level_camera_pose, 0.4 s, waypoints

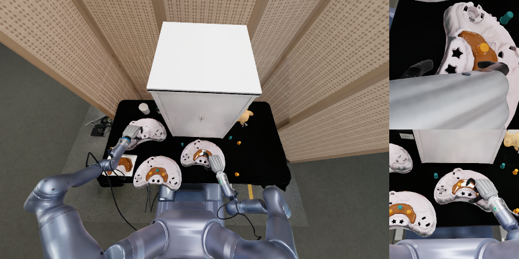R 86 842 95, -62 78 8, -11 -18 98, 74, tips 3 89 127, -6 149 141, -14 88 86, -30 82 72, -47 87 67. L -378 807 275, 20 98 -3, -6 4 100, 34, tips -14 105 116, -4 133 140, 8 84 88, 24 83 75, 41 91 65. Camera 901, 2 93 37, 100 -2 0
R522710274438578508489482598074t500500500i500500500m500500500r500500500l500500500 L406702319520598497494504600034t500500500i500500500m500500500r500500500l500500500

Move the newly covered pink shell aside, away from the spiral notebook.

R521715273437578507489482598080t500501499 L406702319520598497494504600039t500500499i500499500
